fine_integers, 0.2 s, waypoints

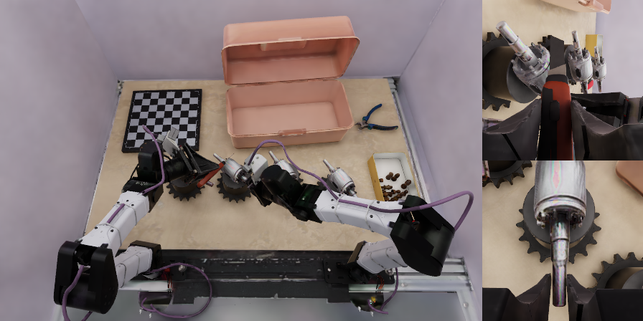R 225 -1 97, 54 57 -62, 74 -67 3, 16. L 268 130 157, 56 -72 -40, 2 -47 88, 31. Camera -145 12 977, 47 3 -88, 2 -100 -3
22488,-91,9676,-23293,-10601,-11529,1587,26839,12963,15676,19937,3898,6043,3099

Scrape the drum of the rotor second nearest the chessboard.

22493,-88,9679,-23293,-10605,-11528,0,26193,11950,15117,20121,3573,5612,0
